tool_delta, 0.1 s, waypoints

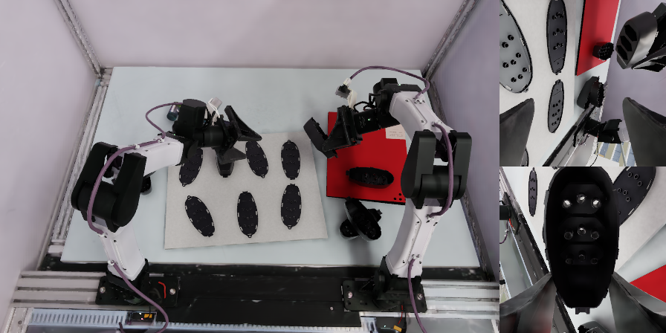R 211 815 524, -86 51 5, 47 75 47, 51. L -4 827 532, 82 44 35, 44 -89 8, 87. Camera 945, 0 87 49, 100 0 0

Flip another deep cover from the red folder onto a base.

R534443522519523513459 L492563489454496496499
